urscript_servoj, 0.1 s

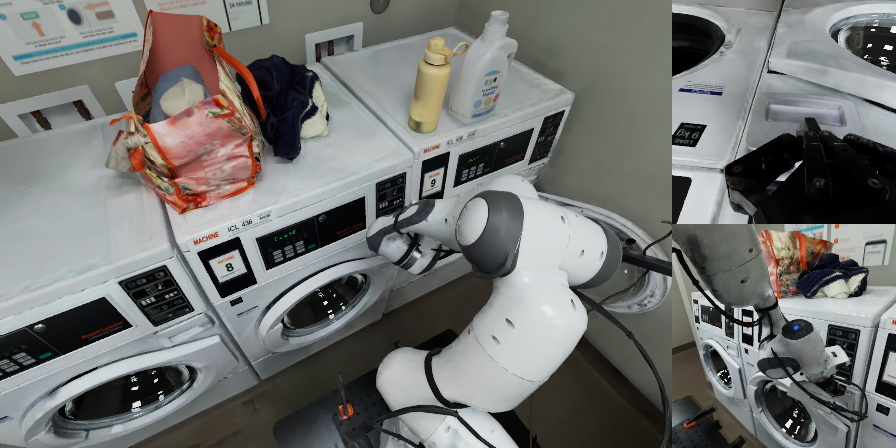R joints -74 26 43 -144 18 190 -60, 496 -273 -271, 48 -6 -87, -4 100 -9, 0. Camera -5 204 642, 56 -29 -78, -46 -89 0
servoj([-1.2835, 0.4490, 0.7560, -2.5074, 0.3114, 3.3154, -1.0483])
rq_move(255)

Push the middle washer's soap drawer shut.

servoj([-1.2751, 0.4582, 0.7531, -2.4922, 0.3154, 3.3384, -1.0427])
